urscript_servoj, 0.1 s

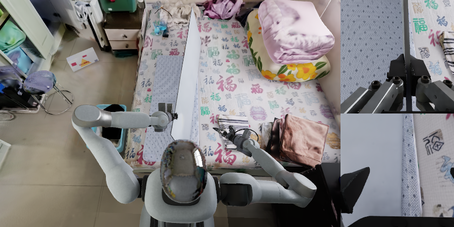R joints -55 19 -12 93 114 -17 -11, 475 -282 333, 61 56 -56, -9 -65 -75, 98. L joints -50 -54 93 -119 -148 -7 -45, 502 21 521, 56 -31 -77, -13 -95 29, 7. Camera -112 26 1620, 49 3 -87, 3 -100 -1
servoj([-0.9604, 0.3347, -0.2168, 1.6148, 1.9896, -0.2918, -0.1929]) # right
rq_move(0) # right
servoj([-0.8702, -0.9461, 1.6224, -2.0757, -2.5776, -0.1249, -0.7790]) # left
rq_move(238) # left

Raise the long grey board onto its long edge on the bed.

rq_move(2) # right
servoj([-0.8577, -1.0544, 1.5787, -2.0714, -2.5885, -0.1638, -0.8909]) # left
rq_move(255) # left
